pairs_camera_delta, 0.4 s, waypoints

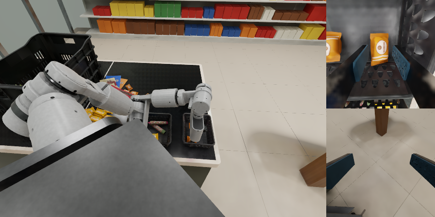R 658 585 513, 56 13 82, 64 55 -53, 94. L 148 154 799, 0 70 71, -12 71 -70, 39. Base. Head 52 46. Camera 711, 0 -69 -72

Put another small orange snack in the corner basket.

R: position x=+0 y=+0 z=+0 | L: position x=-14 y=-62 z=-36 rotation rx=+0.1 ry=+1.2 rz=+0.6 grip=-2 | base forward=+0 left=+0 turn_left=-0.1
